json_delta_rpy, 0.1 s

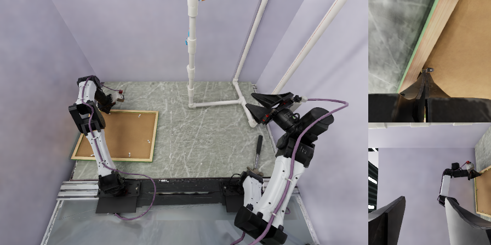R 230 -256 422, 86 50 -1, -1 0 -100, 52. L 460 462 28, 4 -21 -98, -93 -37 4, 0. Camera -123 6 855, 52 -3 -86, -2 -100 2

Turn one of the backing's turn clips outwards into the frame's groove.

{"left": {"position": {"x": -0.4, "y": -0.6, "z": 0.6}, "rotation": {"roll": -0.4, "pitch": -0.4, "yaw": -3.9}}}
